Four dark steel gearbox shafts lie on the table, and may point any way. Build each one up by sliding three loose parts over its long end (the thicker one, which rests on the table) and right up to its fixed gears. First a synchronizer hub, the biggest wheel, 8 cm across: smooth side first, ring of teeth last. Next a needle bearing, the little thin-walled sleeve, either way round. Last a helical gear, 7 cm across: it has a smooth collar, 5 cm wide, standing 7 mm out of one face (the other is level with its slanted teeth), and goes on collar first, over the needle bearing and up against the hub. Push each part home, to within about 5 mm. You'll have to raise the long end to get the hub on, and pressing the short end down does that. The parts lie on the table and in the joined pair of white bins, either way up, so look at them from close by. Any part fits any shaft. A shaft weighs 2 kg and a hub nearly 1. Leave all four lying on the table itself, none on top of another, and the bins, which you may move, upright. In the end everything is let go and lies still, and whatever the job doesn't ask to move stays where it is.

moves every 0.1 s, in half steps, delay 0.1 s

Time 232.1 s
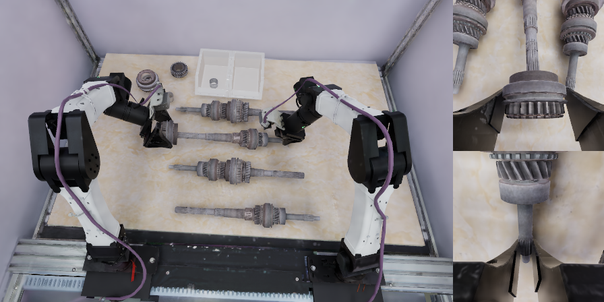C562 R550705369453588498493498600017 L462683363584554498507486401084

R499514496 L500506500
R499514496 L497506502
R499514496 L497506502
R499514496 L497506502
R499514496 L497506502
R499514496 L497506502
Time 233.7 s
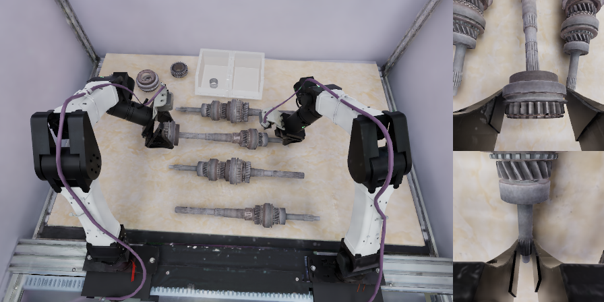C562 R550705369453588498493498600017 L462684363583556498507487401084

R499514496 L518502512506498498490
R499514496 L538506525512494499490
R499514496 L564508534516492499490
R499514496 L586502541521490498490
R499514496 L567496542518492498490
R501514497 L567492549518490498490
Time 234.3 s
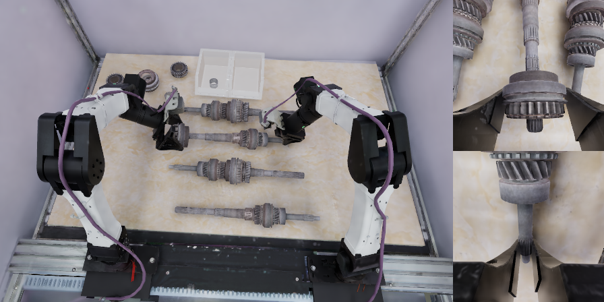C562 R550705369453588498493498600017 L473687363582557500508488401084

R501514497 L569488555519488497490
R501514497 L554490551518488498490
R501514497 L566490544518492498490
R501514497 L576486545521494495490
R501514497 L588490544521494495490
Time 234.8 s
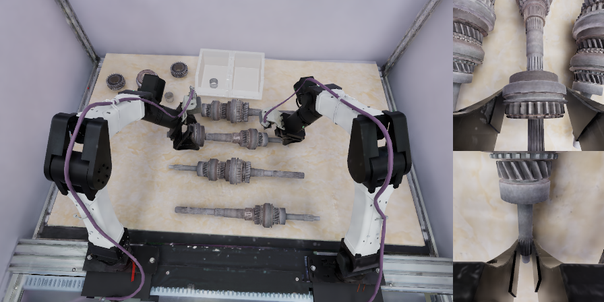C562 R550705369453588498493499600017 L482688365582557503511488401084

R501514497 L597494540518496495490
R501514497 L595498537517498496490
R501512497 L591500538517498493490
R501512497 L582498539515500490490
R501512497 L572494538515500490490
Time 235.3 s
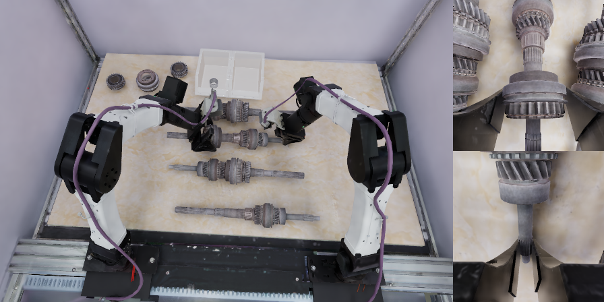C562 R550705369453588498492498600017 L497691364581559503512489401084

R499512496 L560494539513500491490
R501512494495502496490 L557492538513498491490
R501512494495504496490 L559492537513500491490
R501512494495504496490 L562492538513500491490
R501512494495504496490 L562494538512500492490
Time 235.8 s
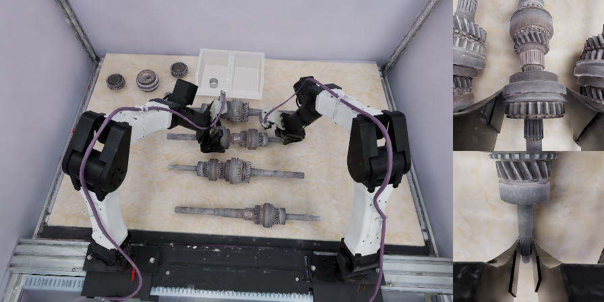C562 R550705370453588498491498600017 L501692364581558503512489401084

R501512494495506496490 L562494538512500492490
R501512494495506496490 L558496536513500494490
R500512493495506496490 L555496535513500494490
R500512493495506496490 L553496532513502494490
R500512493495506496490 L547500526511502495490
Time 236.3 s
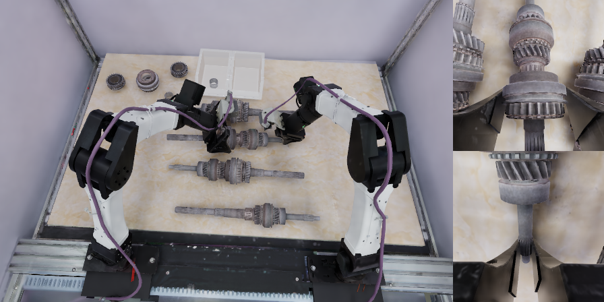C562 R550705370453588498490497599017 L506693365581558502512487402084

R502512492495506496490 L544502519508504494490
R500512493495506496490 L535504515504504495490
R500512493495506496490 L531504513504504495490
R502512492495506496490 L531504513504504495490
R502512492495506496490 L531504513504504495490
R502512492495506496490 L531504513504504495490
R500512493495506496490 L531504513504504495490
